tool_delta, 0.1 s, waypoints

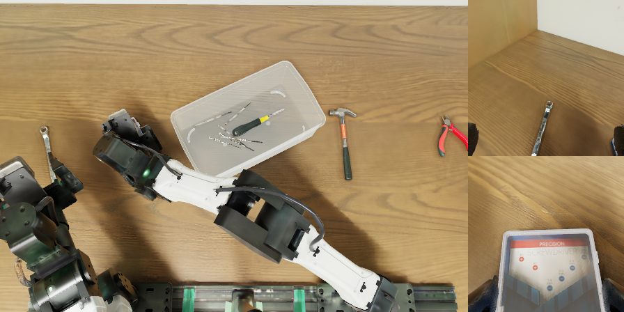R -246 874 333, -37 66 66, 86 -2 50, 69. L -367 680 194, -52 30 80, 84 1 54, 93. Camera 903, 0 95 31, 100 0 0

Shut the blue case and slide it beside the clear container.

R499500500500499499517 L499501500500500500501
